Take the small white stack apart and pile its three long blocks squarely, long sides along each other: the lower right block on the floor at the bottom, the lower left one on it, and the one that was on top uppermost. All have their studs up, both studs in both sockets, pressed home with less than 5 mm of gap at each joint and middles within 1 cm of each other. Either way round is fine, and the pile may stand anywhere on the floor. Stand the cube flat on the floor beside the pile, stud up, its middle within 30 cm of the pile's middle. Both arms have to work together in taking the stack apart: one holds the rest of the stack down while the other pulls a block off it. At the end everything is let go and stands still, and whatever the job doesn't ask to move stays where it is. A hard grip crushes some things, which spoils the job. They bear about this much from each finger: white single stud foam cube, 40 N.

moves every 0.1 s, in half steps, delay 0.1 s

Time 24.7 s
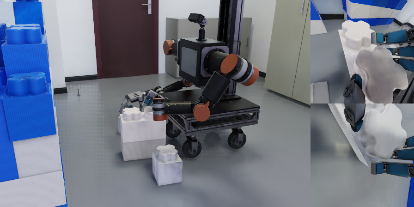C520 R455715788507600504598494480067e567658820 L495677688452587489455486588067e564642618

R498482499 L512500449498506499500e500498458
R498466499 L512502449498506499500e500496458
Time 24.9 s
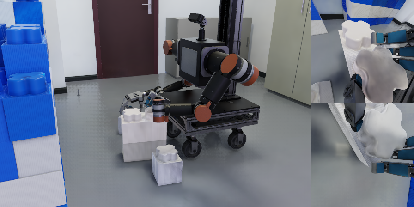C520 R454715788507600504598494480068e567658821 L496676683452587490457486589067e564642615

R489436496 L512502449500506500500
R477408492 L512500449500506500500
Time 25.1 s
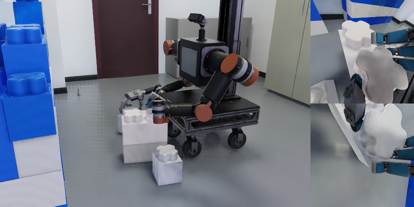C520 R454710788507600504598494480068e567658823 L497677677451587491459487590067e564642610

R472400488 L511500451500506500500
R472396488 L513502452500506500500
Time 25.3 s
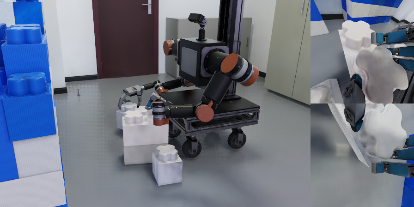C520 R451699787508600504598493480068e564659829 L499677672451587492462487591067e565642607

R472394488e405506613 L506506472
R471396487e385500603 L501510492
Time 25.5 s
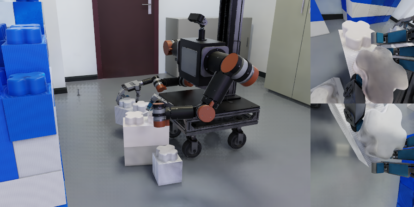C520 R448688785508600503598493479068e557660838 L500677668451587493463486592067e565641605

R468396495507498505500 L501506498500500500540
R471394487 L500500500500500500540
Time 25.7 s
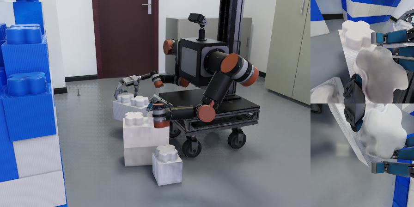C520 R445677785508600504598493479068e544660847 L500678667451587493464486592076e565641604

R474406489 L500498500500500500539
R476416489e407484505 L500500500500500500528
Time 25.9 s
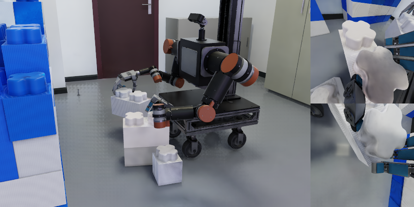C520 R442666783507600505598494480068e533659849 L500678667451587493464486592103e565641604

R484442492e431486503 L500500500500500500513
R489464496
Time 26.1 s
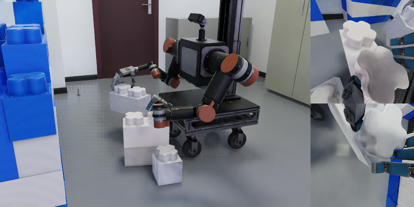C520 R440658782507600505598494480068e525658849 L500678667451587493464486592121e565641604

R494484498
R501494498
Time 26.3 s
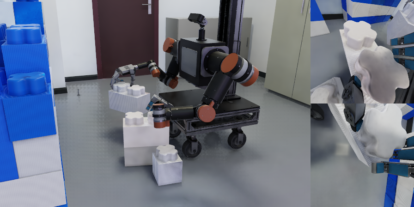C520 R439656782506600505598495480068e522658847 L500678667451587493464486592121e565641604

hold
hold
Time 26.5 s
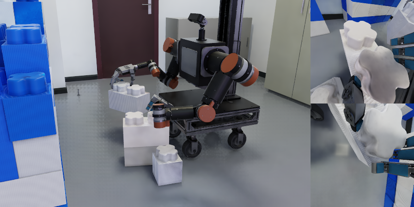C520 R439655782506600505598495480068e522658846 L500678667451587493464486592121e565641604

hold
R499494491 L500486500
R498488482500496500500 L500470500
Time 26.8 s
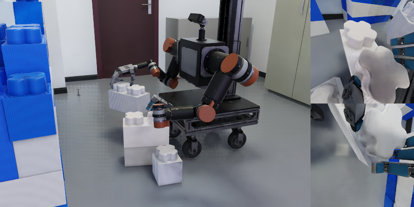C520 R439655782506600505598495480068e522658846 L500678667451587493464486592121e565641604

R493472459500492500500 L500448500
R489458441500492500500 L500434500
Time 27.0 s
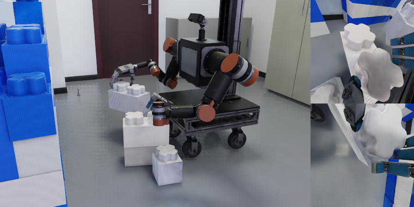C520 R439654780507600505598494481068e521658845 L500674667451587493463487592121e565641604

R487444423499488502500 L500436489
R486438414499486502500e412462454 L500440481
